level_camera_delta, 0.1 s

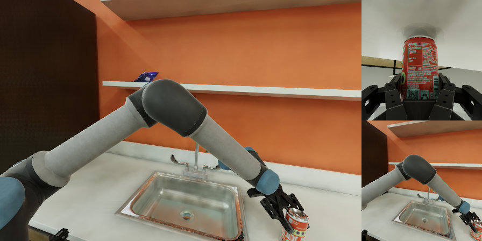R 380 385 420, 24 47 -85, 96 1 27, 54. Camera 459, 1 17 99, 100 -5 0

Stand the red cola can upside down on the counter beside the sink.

R501502501500500500460
